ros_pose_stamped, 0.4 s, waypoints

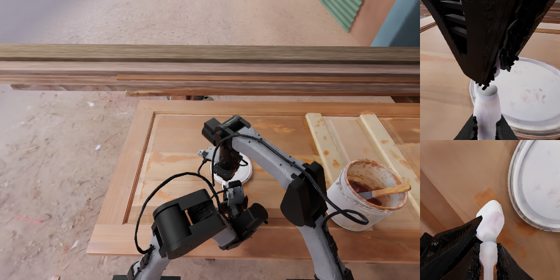R 331 20 124, 0 -1 -100, 85 -52 0, 15. L 321 18 72, 95 25 -16, 25 -97 -1, 12. Camera -85 70 809, 65 1 -76, 2 -100 0
right_pose: {position: {x: 0.3308, y: 0.0203, z: 0.1242}, orientation: {x: 0.873, y: 0.488, z: -0.002, w: 0.003}}
right_gripper: {position: 0.0151}
left_pose: {position: {x: 0.3207, y: 0.0181, z: 0.0717}, orientation: {x: -0.756, y: -0.094, z: -0.642, w: 0.086}}
left_gripper: {position: 0.0124}

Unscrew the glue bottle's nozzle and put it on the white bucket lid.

right_pose: {position: {x: 0.3323, y: 0.0216, z: 0.1389}, orientation: {x: 0.867, y: 0.497, z: 0.025, w: -0.002}}
right_gripper: {position: 0.0000}
left_pose: {position: {x: 0.3212, y: 0.0183, z: 0.0723}, orientation: {x: -0.755, y: -0.100, z: -0.641, w: 0.092}}
left_gripper: {position: 0.0000}
